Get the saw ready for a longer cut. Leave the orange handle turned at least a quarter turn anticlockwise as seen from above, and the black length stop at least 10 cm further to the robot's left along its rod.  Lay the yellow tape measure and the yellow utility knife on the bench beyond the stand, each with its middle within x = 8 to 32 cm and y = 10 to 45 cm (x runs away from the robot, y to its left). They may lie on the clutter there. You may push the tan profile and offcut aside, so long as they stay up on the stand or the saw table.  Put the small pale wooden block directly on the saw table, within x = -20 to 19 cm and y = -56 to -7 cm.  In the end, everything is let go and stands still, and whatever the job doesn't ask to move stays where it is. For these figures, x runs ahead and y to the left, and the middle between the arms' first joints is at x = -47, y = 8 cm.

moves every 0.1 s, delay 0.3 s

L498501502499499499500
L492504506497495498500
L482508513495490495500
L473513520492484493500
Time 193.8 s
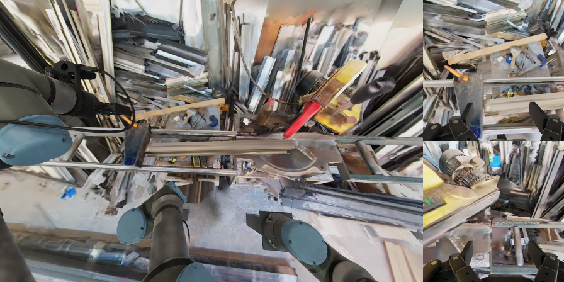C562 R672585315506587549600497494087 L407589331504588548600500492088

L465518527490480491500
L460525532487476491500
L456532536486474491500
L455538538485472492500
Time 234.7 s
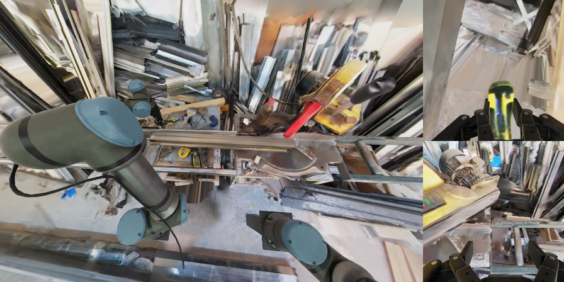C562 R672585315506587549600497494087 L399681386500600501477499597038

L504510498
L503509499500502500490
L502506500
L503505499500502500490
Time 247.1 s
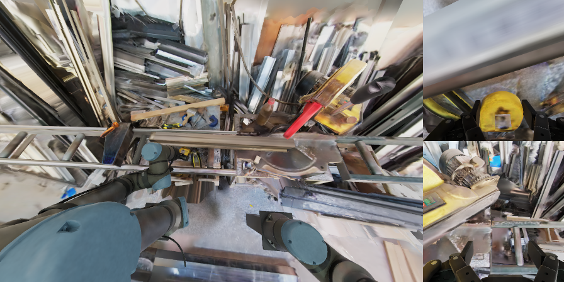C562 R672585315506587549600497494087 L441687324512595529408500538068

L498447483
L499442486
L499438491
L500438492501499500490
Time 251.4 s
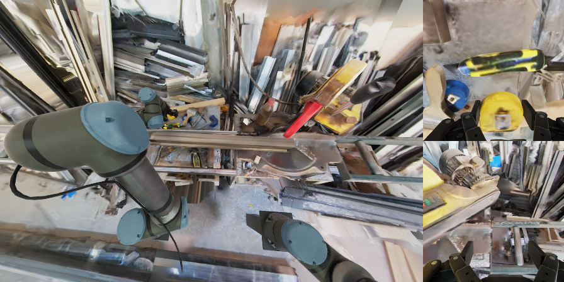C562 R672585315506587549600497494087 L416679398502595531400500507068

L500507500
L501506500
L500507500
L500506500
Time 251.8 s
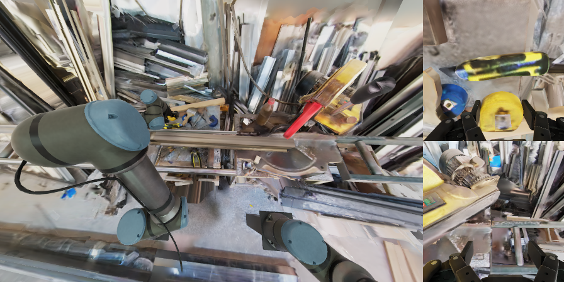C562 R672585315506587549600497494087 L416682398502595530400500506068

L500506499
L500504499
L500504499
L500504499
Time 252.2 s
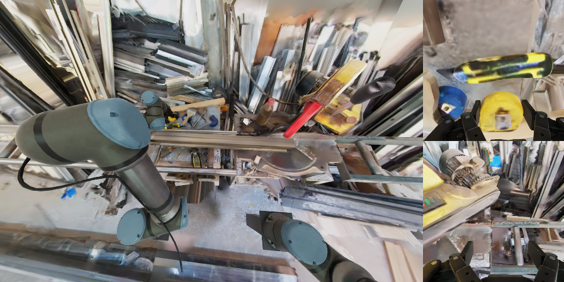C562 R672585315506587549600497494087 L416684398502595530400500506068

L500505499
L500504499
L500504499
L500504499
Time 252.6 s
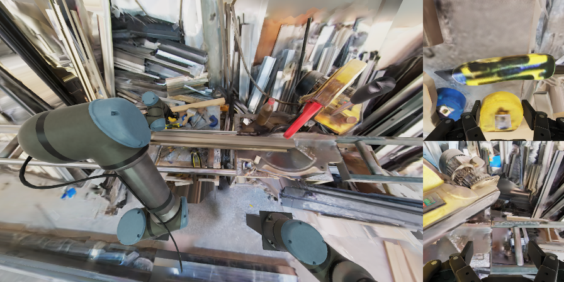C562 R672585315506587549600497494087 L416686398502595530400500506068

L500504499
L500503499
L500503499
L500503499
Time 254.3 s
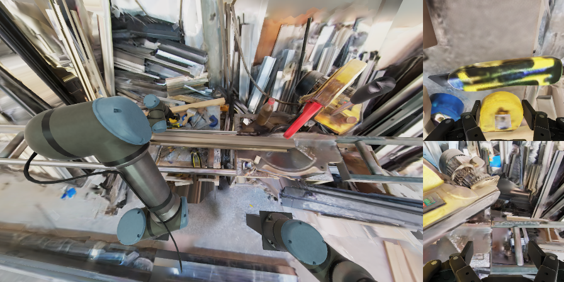C562 R672585315506587549600497494087 L416689398502595531400500506068

hold
L500498500
L500486501
L500473501
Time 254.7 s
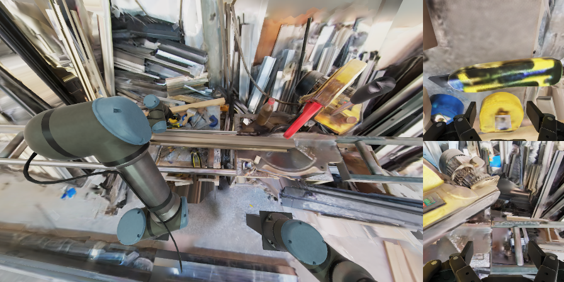C562 R672585315506587549600497494087 L416689398502595531400500506081

L500455501
L500447500
L500439500
L500438500
L500460500
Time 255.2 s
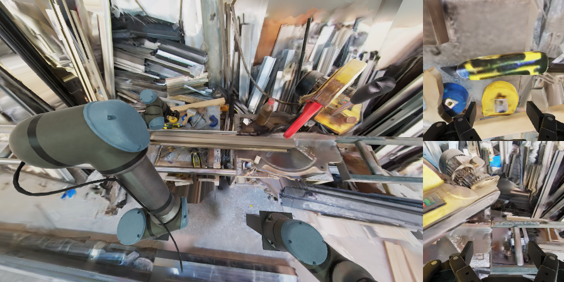C562 R672585315506587549600497494087 L416679398502595531400500506081

L500483501
hold
hold
hold
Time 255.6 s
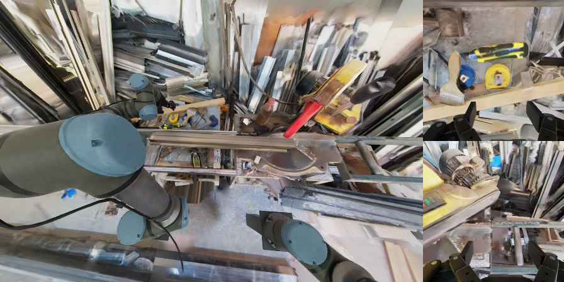C562 R672585315506587549600497494087 L416660398502595531400500506081

hold
hold
hold
hold
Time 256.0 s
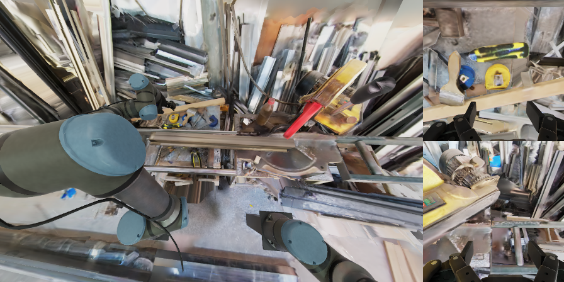C562 R672585315506587549600497494087 L416660398502595531400500506081

hold
hold
hold
hold
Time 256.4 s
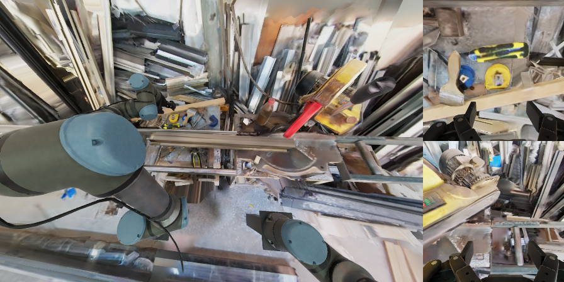C562 R672585315506587549600497494087 L416660398502595531400500506081

hold
hold
hold
hold
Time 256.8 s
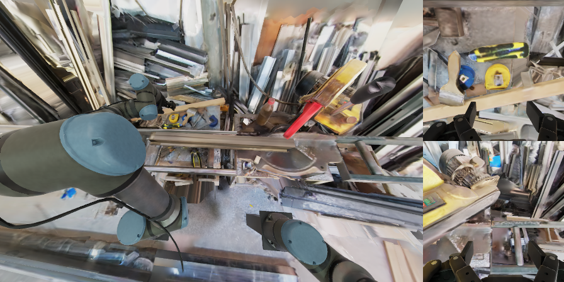C562 R672585315506587549600497494087 L416660398502595531400500506081

done
